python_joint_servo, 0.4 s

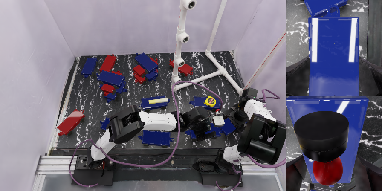R joints -24 82 44 -43 6 36, 209 -392 42, 11 -16 -98, -86 -50 -1, 71. L joints -71 126 89 1 10 9, 164 -253 67, 9 -80 -59, -100 -9 -2, 71. Camera -175 15 939, 53 6 -84, 4 -100 -5
right.servo_j([-0.413, 1.424, 0.765, -0.747, 0.099, 0.633])
right.gripper.move(0.071)
left.servo_j([-1.247, 2.204, 1.549, 0.012, 0.172, 0.160])
left.gripper.move(0.071)

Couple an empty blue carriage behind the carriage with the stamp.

right.servo_j([-0.413, 1.424, 0.765, -0.751, 0.099, 0.633])
right.gripper.move(0.058)
left.servo_j([-1.247, 2.249, 1.546, 0.017, 0.170, 0.165])
left.gripper.move(0.057)
